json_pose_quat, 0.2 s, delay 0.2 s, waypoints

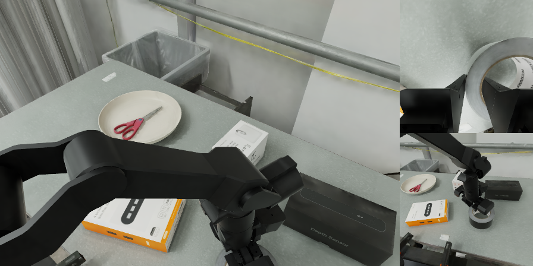R 326 -163 59, 8 -5 -100, -55 -83 -1, 18. Camera 110 -232 581, 60 40 -70, 56 -83 0
{"arm": {"position": [0.326, -0.163, 0.059], "rotation": [0.010, 0.957, -0.288, 0.046], "gripper": 0.018}}

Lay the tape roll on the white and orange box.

{"arm": {"position": [0.326, -0.163, 0.083], "rotation": [0.016, 0.956, -0.288, 0.051], "gripper": 0.006}}
